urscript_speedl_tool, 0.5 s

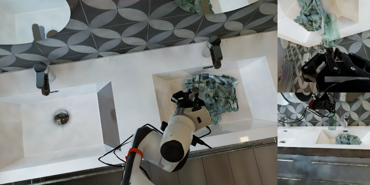R 208 1041 265, 33 67 66, -90 1 44, 31. Camera 1375, 0 97 25, 100 0 0

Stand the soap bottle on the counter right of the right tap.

speedl(in_tool([-0.038, -0.093, 0.046, -0.05, 0.00, -0.05]), a=5)
rq_move(255)
